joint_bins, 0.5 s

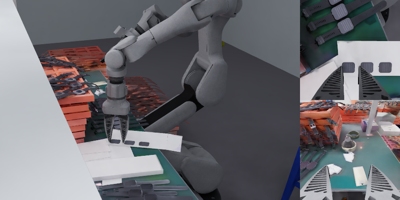R joints -114 -38 25 -152 92 -62 -56, 190 -288 123, 75 -1 -66, -1 -100 0, 119. L joints -15 45 131 -63 -15 -15 -61, 327 356 26, 2 -1 -100, -89 46 -2, 46. Base. Camera 741 1810 813, -33 -86 -38, -93 36 0

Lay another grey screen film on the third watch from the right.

128 128 128 128 128 128 128 252 125 127 132 128 125 126 130 98 128 128 128
